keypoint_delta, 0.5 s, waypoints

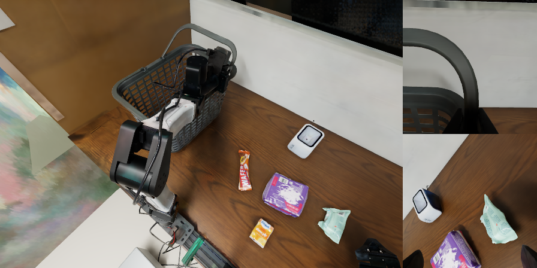R 415 544 16, 54 51 67, 33 61 -72, 75. L 92 430 572, 65 10 75, 76 1 -65, 12. Camera 755, 0 83 56, 100 0 0

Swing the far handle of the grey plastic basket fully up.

R500500500499498503502503497 L490502492494468508502468500
